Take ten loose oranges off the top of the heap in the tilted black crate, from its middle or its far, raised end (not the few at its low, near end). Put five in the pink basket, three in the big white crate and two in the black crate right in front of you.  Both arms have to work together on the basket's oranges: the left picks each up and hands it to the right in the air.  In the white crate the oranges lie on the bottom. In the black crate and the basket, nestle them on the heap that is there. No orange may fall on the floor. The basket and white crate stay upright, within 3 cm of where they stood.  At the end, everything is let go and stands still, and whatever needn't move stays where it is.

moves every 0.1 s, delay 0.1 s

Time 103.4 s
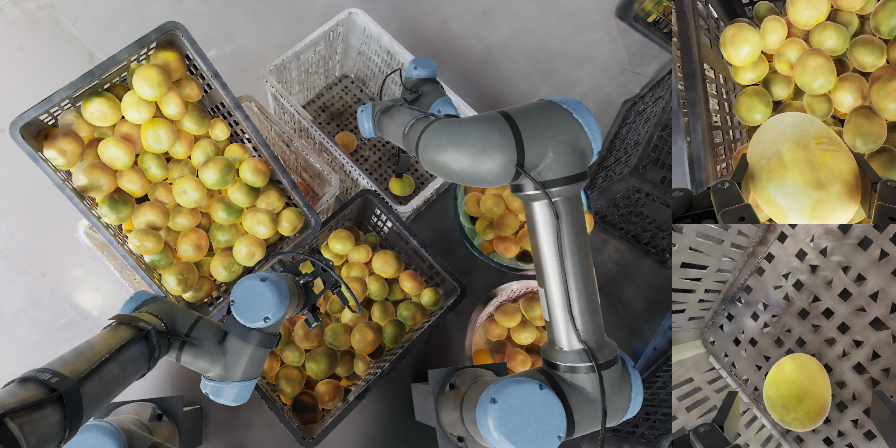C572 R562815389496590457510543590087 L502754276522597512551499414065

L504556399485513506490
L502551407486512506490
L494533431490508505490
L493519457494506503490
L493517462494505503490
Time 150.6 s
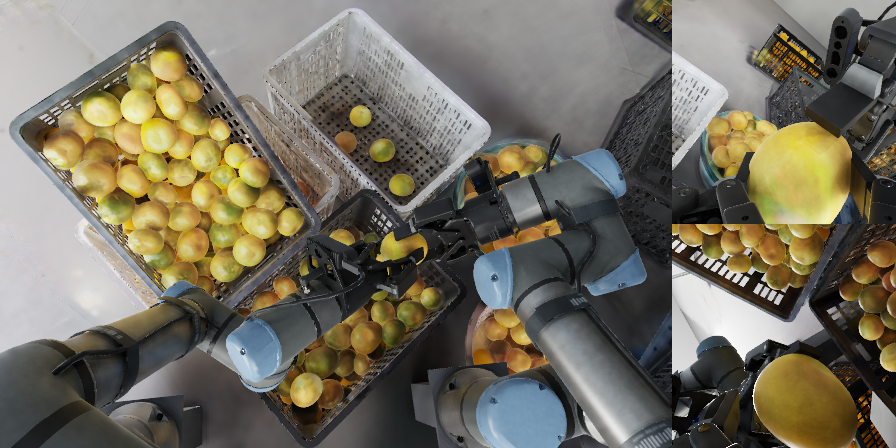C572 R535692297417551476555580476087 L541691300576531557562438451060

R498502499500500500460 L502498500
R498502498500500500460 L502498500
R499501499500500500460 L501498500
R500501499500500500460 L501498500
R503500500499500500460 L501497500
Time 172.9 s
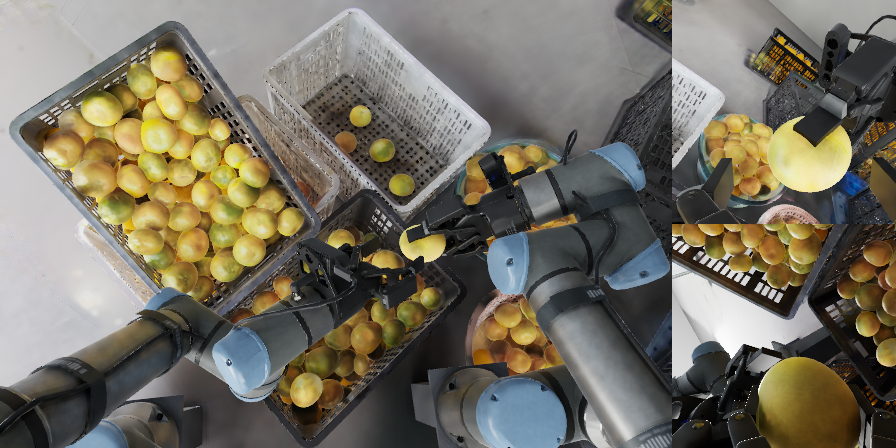C572 R542688299417550476555580476058 L537684296576530558562438451088

R502497501 L497499499
hold
hold
hold
hold
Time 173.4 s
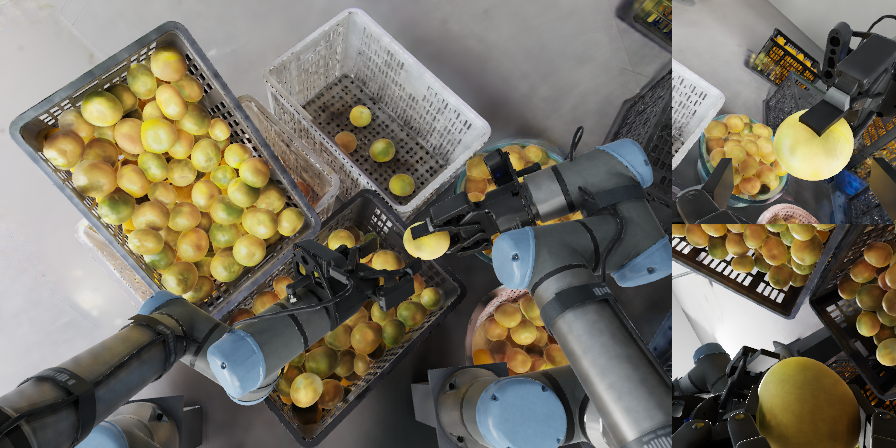C572 R542688299417550476555580476058 L536684296576530558562438451088

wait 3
R504504504501501499490
R516518516502504496490
R536540532503508491490
R559562546503513486490
R583581550503516482490
R606595546503518479490
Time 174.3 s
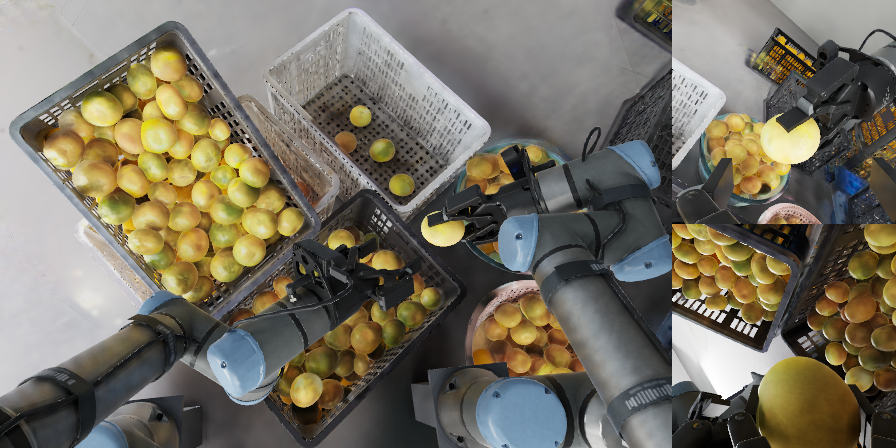C572 R560706313423563490563572471058 L536684296576530558562438451088

R575566526502512486490
R586571516500513485490
R604583502498515482490
R594575500498513484490
R596575483497513484490
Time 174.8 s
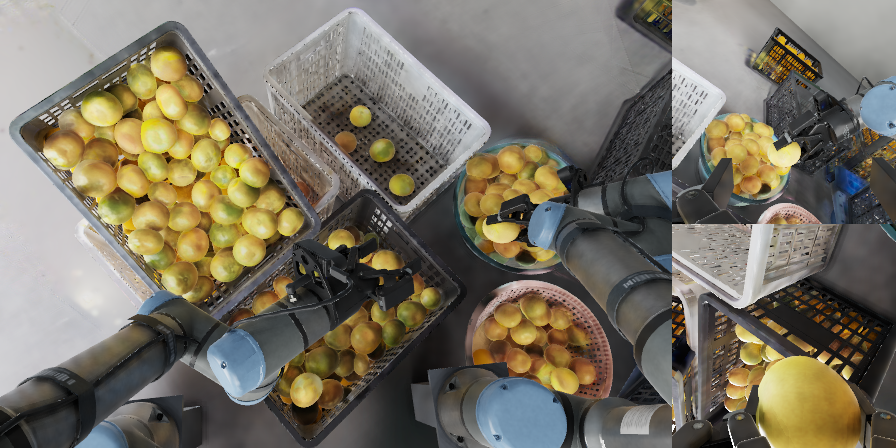C572 R606744320444582505572552455058 L536684296576530558562438451088

R602580465495514483490
R591573465494514485490
R580566452493512487490
R576566440492512487490
R567559444493511489490
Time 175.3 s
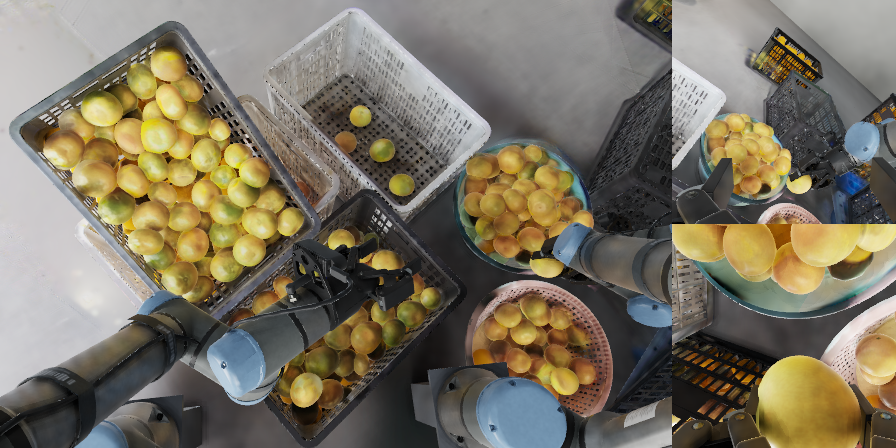C572 R647778298466594506571529435058 L536684296576530558562438451088

R552549444493510490490
R543543444493509491490
R546550430491510491490
R525531455494506495490
R510514479498503498490
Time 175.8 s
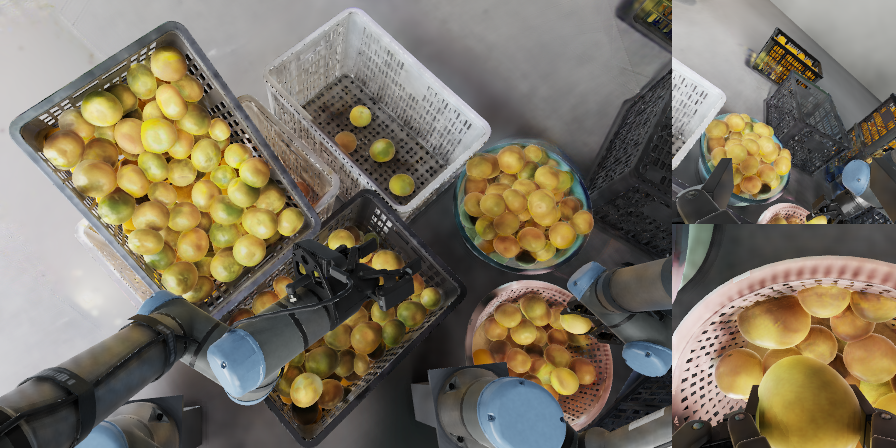C572 R663795276478598500565514425058 L536684296576530558562438451088

R503504496
hold
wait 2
L498501504499498500500
L491504515495495499500
L481508531489489497500
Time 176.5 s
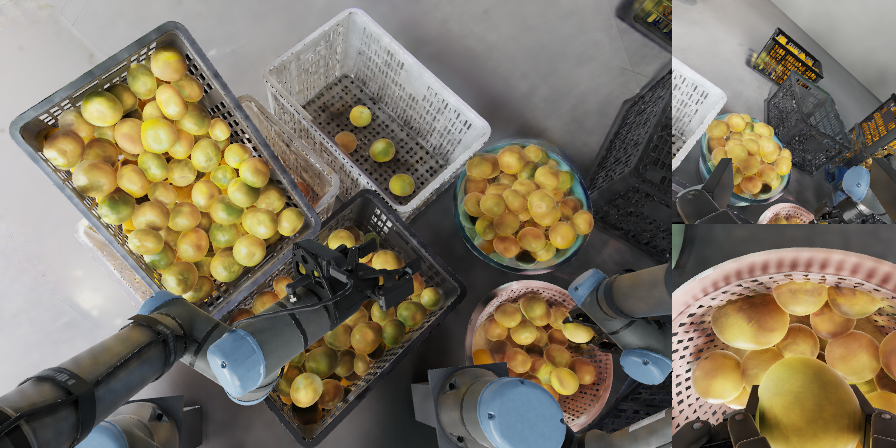C572 R664795275478598500564514425058 L535685297575532559563438454088

L469512548484483494500
L458515559480477492500
L444519569476472489500
L432522572473467487500
L420524573472463485500
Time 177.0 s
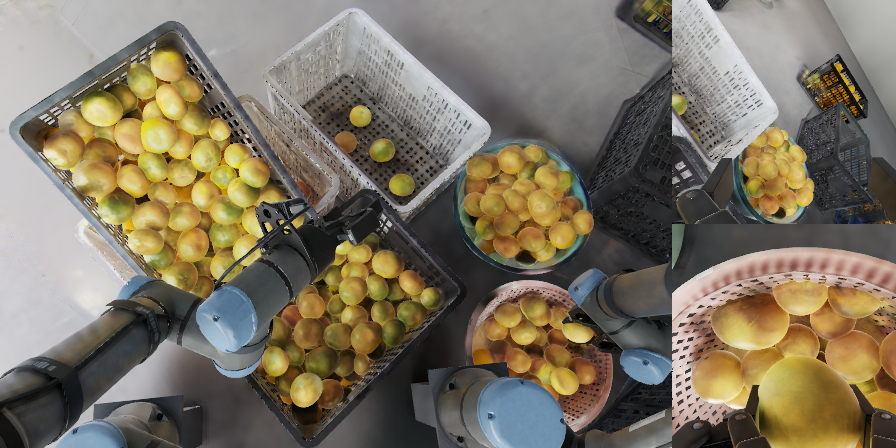C572 R664795275478598500564514425058 L515692323556544570562421500088

L410524569473460483500
L401525564474458481500
L396524554476456480500
L394524544477456480500
L395522533480456480500
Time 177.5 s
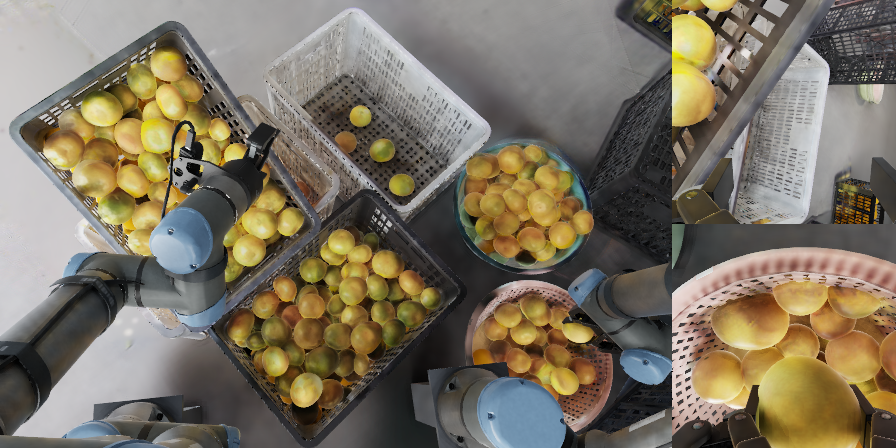C572 R664795275478598500564514425058 L471704350523564574516423562088

L399520523483458481500
L408517513486461483500
L419514506488466486500
L434511502491472488500
L450508500494479491500
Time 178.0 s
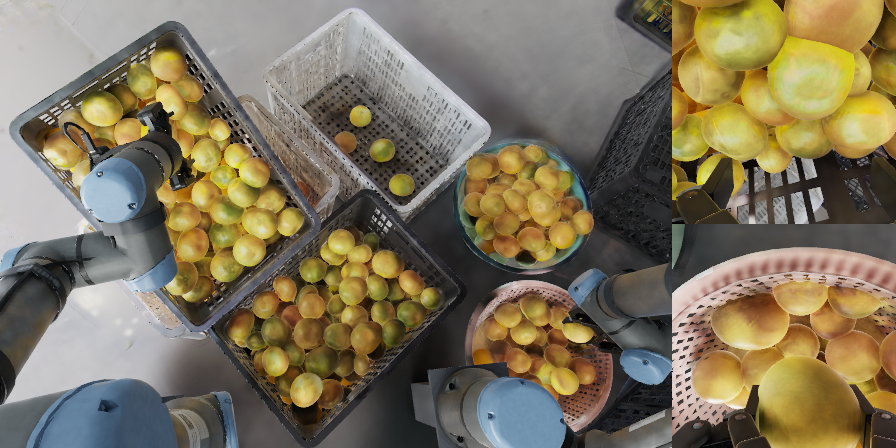C572 R664795275478598500564514425058 L431712356500577564458442570088

L469505499496486494500
L486502500498494498500
L496500501
hold
hold
